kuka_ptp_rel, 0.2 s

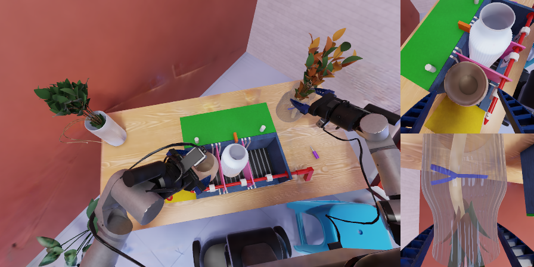R joints -20 -36 -6 -70 -84 37 32, 574 -340 171, 83 33 -46, -36 93 2, 96. L joints -14 56 -3 -131 74 78 109, 342 154 246, 30 -53 -79, -88 -48 -1, 101. Camera 199 138 895, 37 -2 -93, -19 -98 -5

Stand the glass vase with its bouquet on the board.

R: PTP_REL {A1 0.38, A2 -0.91, A3 0.22, A4 -2.14, A5 1.35, A6 0.08, A7 2.95}
R: GRIP(54.9)
L: GRIP(102.1)
